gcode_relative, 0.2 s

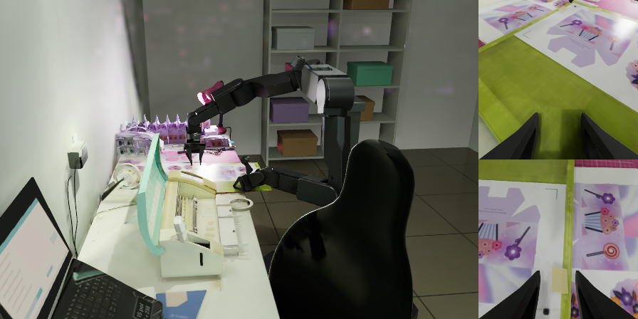R 514 -258 43, -5 66 -75, 99 12 4, 38. L 330 -42 16, 60 -63 -50, -73 -68 -2, 45. Camera 502 1789 805, -9 -94 -34, -100 9 0

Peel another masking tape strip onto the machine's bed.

T1 G91 G1 X1.3 Y-2.7 Z-7.2 A0.1 B-0.1 C0.0 S38.1
T2 G91 G1 X0.0 Y0.0 Z0.0 A0.2 B0.0 C0.1 S45.3
